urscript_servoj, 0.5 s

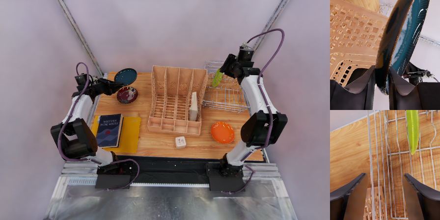R joints -4 101 97 -27 -1 21, 511 -320 279, 86 -4 -51, -23 -92 -31, 42. L joints 19 88 67 -14 47 -70, 416 289 252, 75 -52 -41, 41 -10 90, 11. Camera -108 12 855, 51 2 -86, 2 -100 -1
servoj([-0.0633, 1.7623, 1.7015, -0.4686, -0.0221, 0.3709]) # right
rq_move(127) # right
servoj([0.3262, 1.5418, 1.1696, -0.2476, 0.8272, -1.2290]) # left
rq_move(223) # left

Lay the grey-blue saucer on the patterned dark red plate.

servoj([0.0957, 1.9981, 1.4917, 0.1390, 0.5379, -0.0138]) # right
rq_move(126) # right
servoj([0.3349, 1.8733, 1.0394, 0.1106, 0.5902, -1.1470]) # left
rq_move(254) # left
